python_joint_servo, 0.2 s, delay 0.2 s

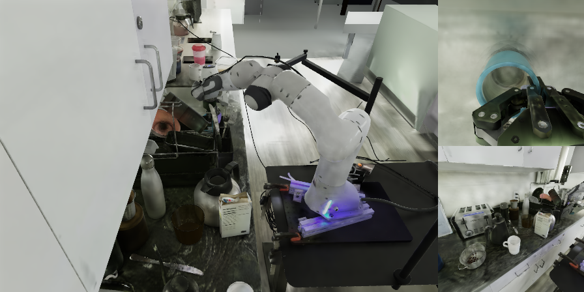R joints -41 67 -20 -61 23 124 -64, 463 -611 68, 0 0 -100, 0 100 0, 8. Camera 424 780 993, -1 -79 -62, -100 1 0
arm.servo_j([-0.712, 1.162, -0.349, -1.062, 0.408, 2.162, -1.120])
arm.gripper.move(0.008)

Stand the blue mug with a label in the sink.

arm.servo_j([-0.708, 1.149, -0.351, -1.078, 0.409, 2.166, -1.116])
arm.gripper.move(0.026)
